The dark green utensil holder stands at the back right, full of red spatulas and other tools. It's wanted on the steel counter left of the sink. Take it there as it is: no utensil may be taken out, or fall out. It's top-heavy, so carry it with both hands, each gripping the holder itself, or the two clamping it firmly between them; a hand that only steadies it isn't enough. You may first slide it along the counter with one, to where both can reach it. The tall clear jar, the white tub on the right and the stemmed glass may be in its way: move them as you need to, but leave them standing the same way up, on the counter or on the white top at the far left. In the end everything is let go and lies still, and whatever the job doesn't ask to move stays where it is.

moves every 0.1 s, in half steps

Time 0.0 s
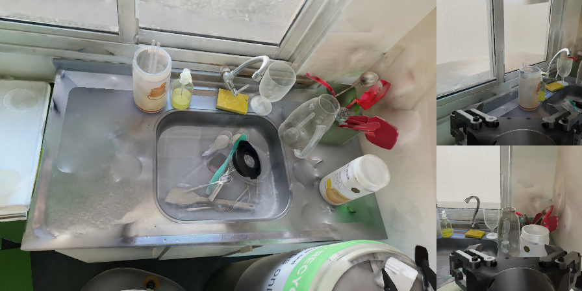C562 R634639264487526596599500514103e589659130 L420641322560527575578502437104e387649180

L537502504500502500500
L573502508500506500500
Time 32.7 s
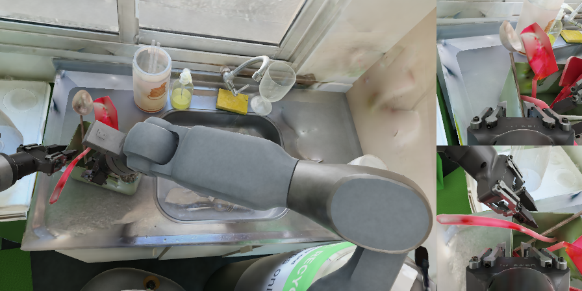C562 R462684313448585509518500598025e574576273 L454683327542569558590478462028e371623208

R529450493 L487452491512496497500
R548418494 L482426482517496495500
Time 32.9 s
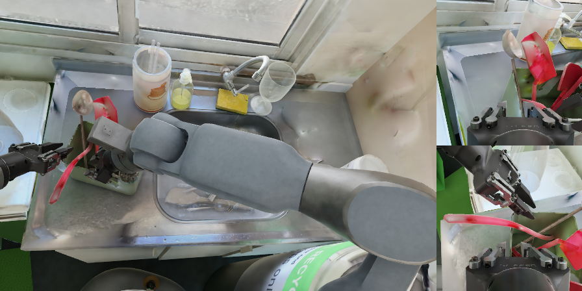C562 R466678312448585509518501598025e578573269 L452678326542566562590478462028e373623201

R559406487 L482410476519498492500e544484402
R567398486503502503500 L468410484529510498500e552482399
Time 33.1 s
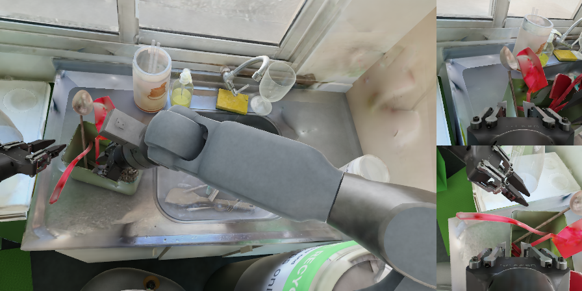C562 R472668311447584510519501598025e585569263 L450668323545559567589480459028e378623191

R568402482504504507500 L461422489537522504500
R574412476505510515500e578460398 L451430496537522504500
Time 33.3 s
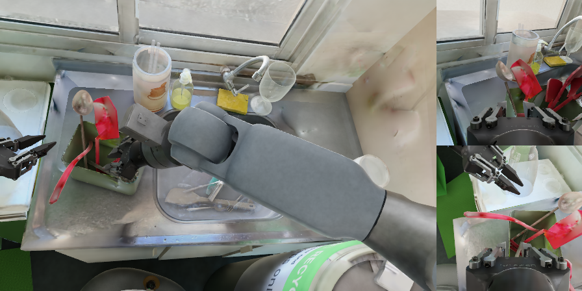C562 R479658310444582512521500598025e593565254 L447660322550551570585488448028e383623183

R577420473506514521500e585470385 L450432500535520500500e531504455
R567442474505512517500 L457444502529518500500e520498475
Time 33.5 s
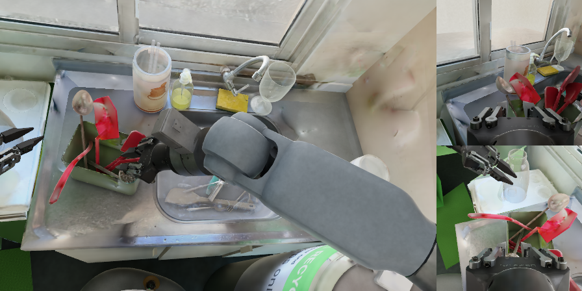C562 R485651308440578516525499597025e600563245 L444654322555543571581493442028e385624179

R550458477502508514500 L458460500521514502500
R523480485500502506500e519494459 L476476503513506500500
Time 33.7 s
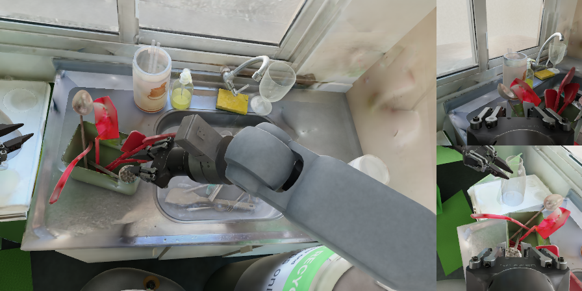C562 R491646306436575519529500596025e606563238 L440650322559538571577499436028e386624178

R507494494e496488480 L487492504
R499502496
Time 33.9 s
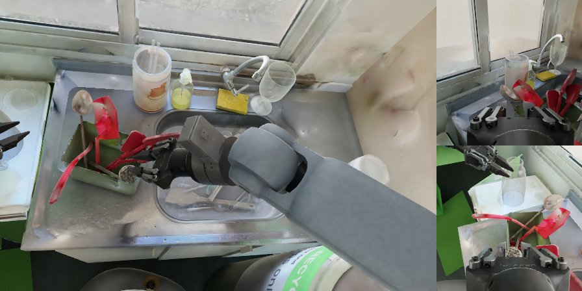C562 R491646306436575519528500596025e606562236 L439649322559537572577500436028e386625178

hold
hold
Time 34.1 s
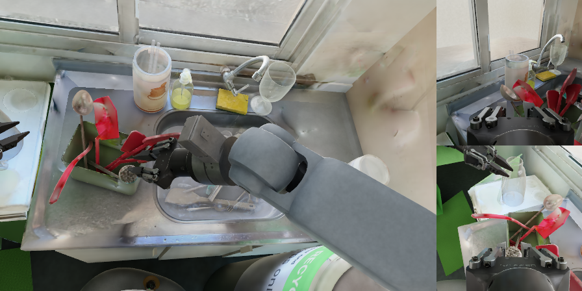C562 R491646306436575519528500596025e606562236 L439649322559537572577500436028e386625178

hold
hold
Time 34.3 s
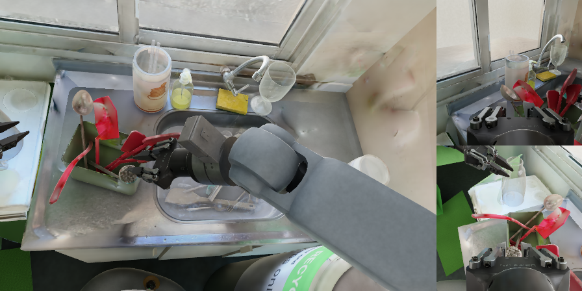C562 R491646306436575519528500596025e606562236 L439649322559537572577500437028e386625178

hold
hold
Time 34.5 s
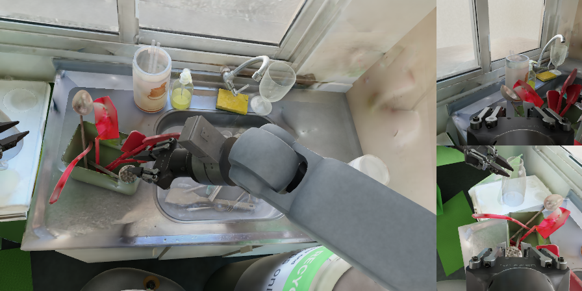C562 R491646306436575519528500596025e606562236 L439649322559537572577500437028e386625178

hold
hold
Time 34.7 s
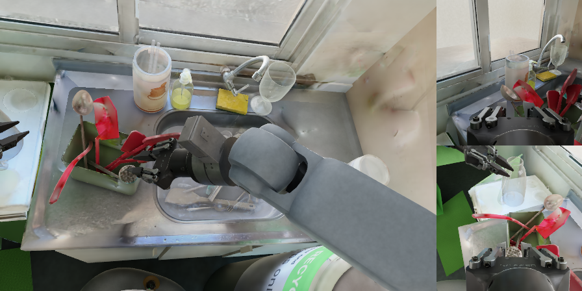C562 R491646306436575519528500596025e606562236 L439649322559537572577500437028e386625178

hold
hold
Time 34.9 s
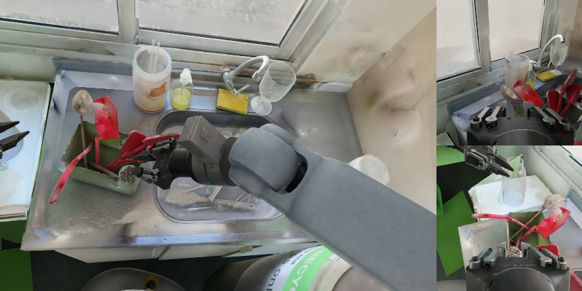C562 R491646306436575519528500596025e606562236 L439649322559537572577500437028e386625178

hold
hold
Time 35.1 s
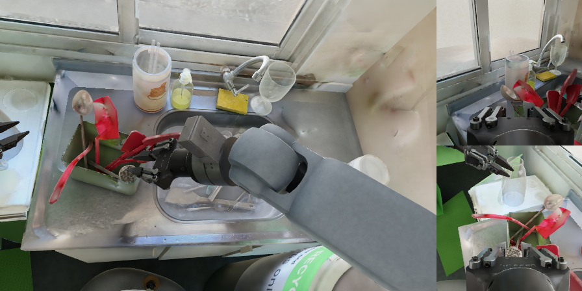C562 R491646306436575519528500596025e606562236 L439649322559537572577500437028e386625178

done
